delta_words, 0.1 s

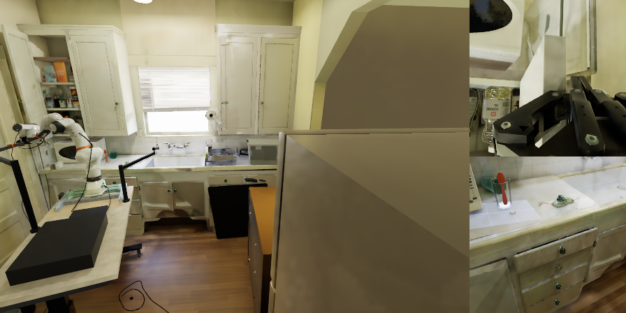R -2053 497 2157, -44 49 75, -86 0 -51, 0. Camera 1070, 0 30 95, 100 0 0

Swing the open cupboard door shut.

R right 57 away 32 tipnear 1 cw 1 close 1
